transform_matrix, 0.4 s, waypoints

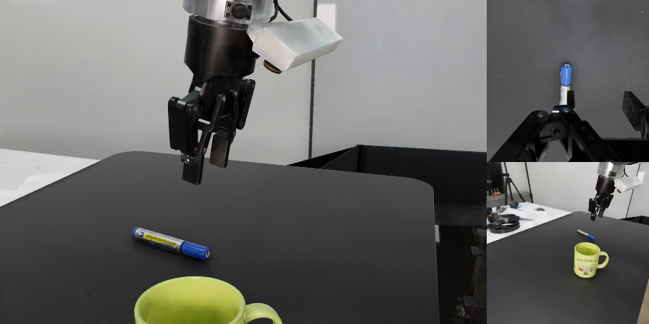R 488 -170 146, 18 -9 -98, 14 99 -6, 53. Camera 264 328 316, 32 -90 -29, -94 -34 0
matrix: -0.975 0.136 0.178 0.488 0.122 0.989 -0.087 -0.170 -0.188 -0.063 -0.980 0.146; gripper: 0.053

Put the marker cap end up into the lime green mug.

matrix: -0.935 0.194 0.298 0.525 0.185 0.981 -0.059 -0.219 -0.304 0.000 -0.953 0.066; gripper: 0.054
